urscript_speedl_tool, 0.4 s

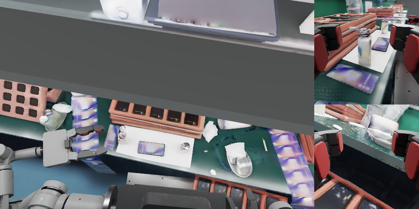R 450 1147 -14, -10 3 99, 94 -32 11, 106. L -278 1025 253, 96 13 23, 23 6 -97, 106. Camera 1171, 1 91 41, 100 -2 0

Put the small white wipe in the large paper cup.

speedl(in_tool([-0.010, -0.247, 0.085, -0.54, -0.21, 0.72]), a=5) # right
rq_move(1) # right
speedl(in_tool([0.000, 0.000, 0.000, 0.00, 0.00, 0.00]), a=5) # left
rq_move(1) # left
